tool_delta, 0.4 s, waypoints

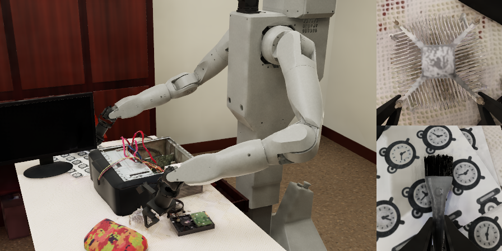R -511 846 1983, -56 82 -13, -26 -2 97, 13. L -126 845 1316, -36 90 22, 50 -1 86, 82. Base. Head 0 48. Camera 881, 0 34 94, 100 0 0

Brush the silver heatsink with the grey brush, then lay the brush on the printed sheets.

R491490508500500500487 L499500507500500500488 B500500500
